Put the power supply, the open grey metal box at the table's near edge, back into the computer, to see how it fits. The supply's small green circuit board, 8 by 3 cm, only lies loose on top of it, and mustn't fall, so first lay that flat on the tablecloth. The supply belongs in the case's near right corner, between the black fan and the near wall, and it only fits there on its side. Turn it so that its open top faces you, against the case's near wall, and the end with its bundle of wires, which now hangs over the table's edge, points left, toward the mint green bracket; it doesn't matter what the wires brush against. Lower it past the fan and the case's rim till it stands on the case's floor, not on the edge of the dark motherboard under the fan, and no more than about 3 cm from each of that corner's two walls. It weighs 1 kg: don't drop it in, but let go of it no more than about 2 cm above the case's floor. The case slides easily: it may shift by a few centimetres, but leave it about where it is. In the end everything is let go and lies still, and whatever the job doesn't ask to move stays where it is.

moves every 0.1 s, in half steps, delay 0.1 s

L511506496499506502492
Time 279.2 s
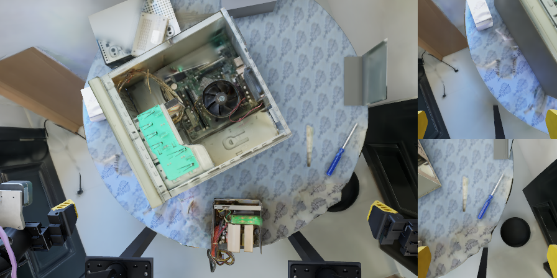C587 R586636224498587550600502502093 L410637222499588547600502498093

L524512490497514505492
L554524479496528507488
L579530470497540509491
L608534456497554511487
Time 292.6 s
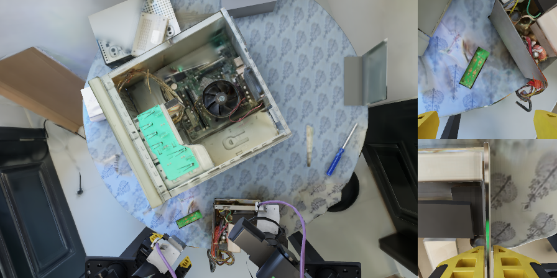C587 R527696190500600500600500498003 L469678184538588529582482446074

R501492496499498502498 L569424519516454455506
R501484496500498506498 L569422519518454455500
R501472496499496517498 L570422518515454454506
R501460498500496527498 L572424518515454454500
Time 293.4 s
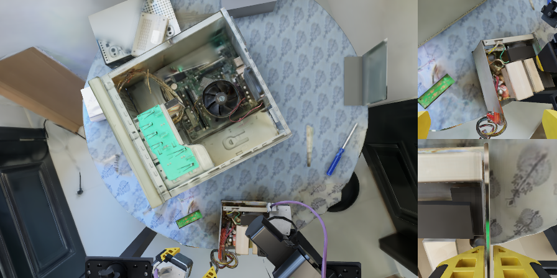C587 R534696189492600497600508495003 L484666182546572552589464471088

R463426516513488584498 L569426508513456452500
R451420524517486589498 L569428508513458452500
R442416530522486594498 L565440515513460452500
R437412534525484595498 L563448522513462452500
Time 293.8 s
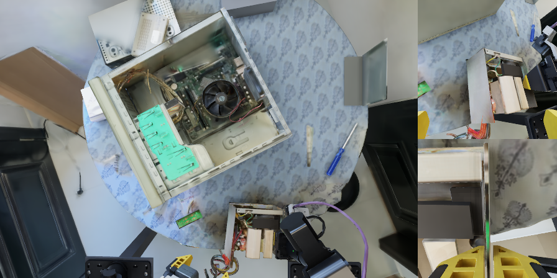C587 R540694187472596494596527489003 L492660181547563562586452483090

R436410536529486596498 L555464529510466457500
R434406537531484593498 L551474530509470462500
R433406535531486589498 L539480526508476470500
R435404535533486582498 L530488522508482477500
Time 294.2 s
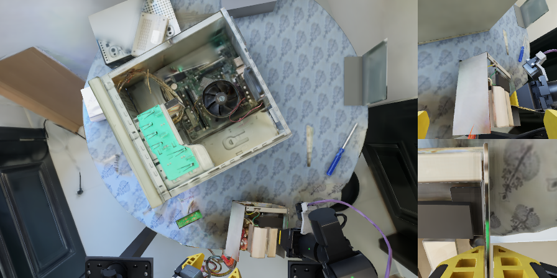C587 R541694188451587496586548484003 L498659184546554571581442492090

R437406534533486574498 L522490516505486484500
R441408533533486565498 L516492512507490488500
R442410530533484559498 L514496510505490490500
R442410528532484555498 L512496511504492493500
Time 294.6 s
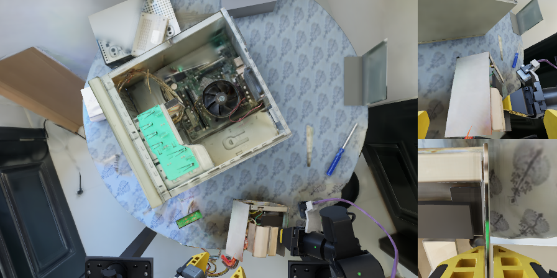C587 R541694189442581498580557482003 L500658185546551573578438495090

R443412526530484551498 L511498509504492493500
R443412526530486551498 L511500509505494494500
R444412528530486551498 L509500508505494494500
R445416525526486551498 L506498505503496495500
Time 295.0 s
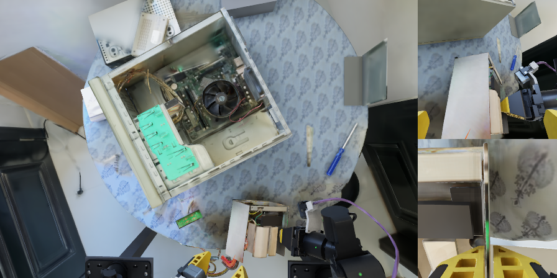C587 R540693190440580500579560486003 L501658186546549574577436495090

R449424518519488547498
R455436512512490538498
R460442506506492534498
R466450504505492530498
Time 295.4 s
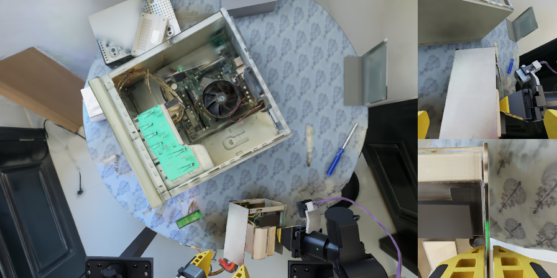C587 R537689193433574505574567493003 L502657186546547575575434496090

R470460499500494527498
R477472492498494521498
R483480491496496516498
R489486491495498512498
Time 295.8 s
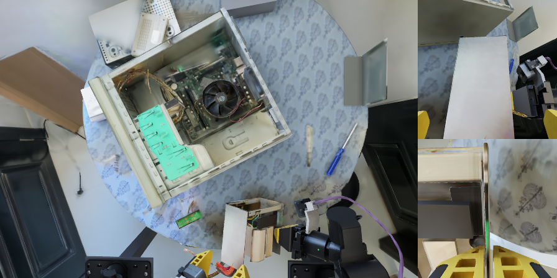C587 R535685194427569505568573497003 L502657186545547575575434496090

R492490494496498507498
R494494495495498506498
R494496495
R494496495
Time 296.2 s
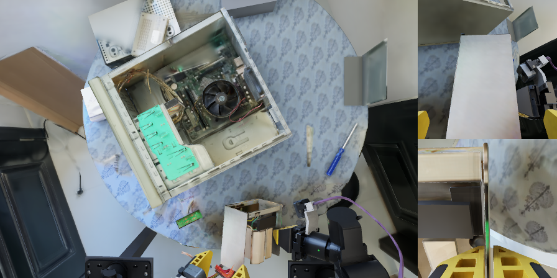C587 R534684194426567505567574497003 L502657186545547575575434496090

R496496495
R496498495
R496498495
R496498493495500504498
R496498493
R496498493495500504498
R496498495
R496498495
R496498495 L506502506500502500500
R496498495 L514502512501504498500
R496498495 L521508527501506498500
